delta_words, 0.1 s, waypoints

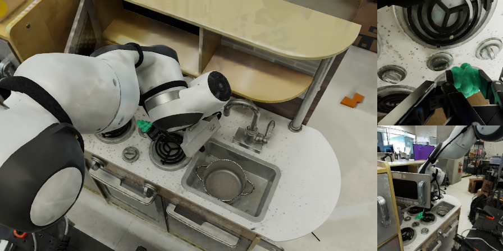R -102 869 510, -48 85 19, -59 -16 -79, 34. Camera 950, 0 86 52, 100 0 0

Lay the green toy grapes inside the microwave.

R left 9 up 12 near 21 tipnear 2 ccw 2 tipleft 1 close 34
